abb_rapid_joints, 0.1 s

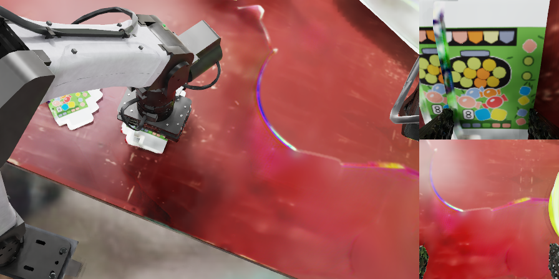R joints -13 77 100 -85 -6 -13, 274 -266 311, 47 0 -88, 2 -100 1, 94. L joints -30 103 62 -48 0 -28, 263 73 19, 1 -1 -100, -5 -100 1, 59. Camera -1 -2 705, 37 -3 -93, 30 -94 15
T_ROB_R: MoveAbsJ [-13.1,77.1,99.5,-85.0,-5.7,-12.9], vmax, fine, tool0;
T_ROB_R: g_MoveTo 94.0;
T_ROB_L: MoveAbsJ [-30.1,102.9,61.6,-48.3,-0.2,-27.8], vmax, fine, tool0;
T_ROB_L: g_MoveTo 59.1;

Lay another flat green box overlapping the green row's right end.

T_ROB_L: g_MoveTo 55.1;
